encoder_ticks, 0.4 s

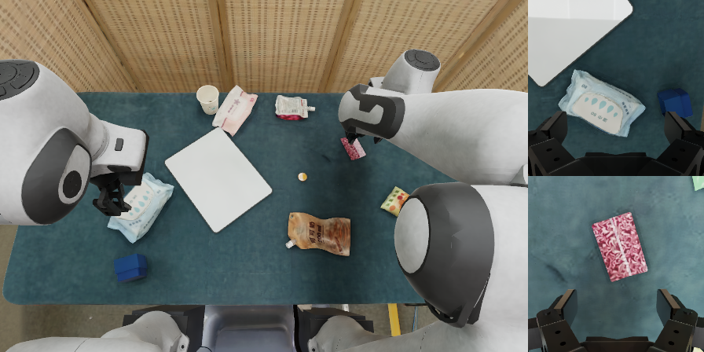R joints 4 17 -12 -125 5 142 -61, 557 -327 112, 0 0 -100, 8 -100 0, 69. L joints 0 -40 1 -154 1 113 44, 328 255 296, -1 1 -100, -100 -2 1, 85. Camera 137 -18 867, 36 -1 -93, 2 -100 2
2096,2242,1911,629,2108,3660,1357,69,2046,1593,2056,294,2060,3337,2547,85

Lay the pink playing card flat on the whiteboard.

2037,2378,1968,719,2113,3700,1146,69,2046,1593,2056,294,2060,3337,2547,85
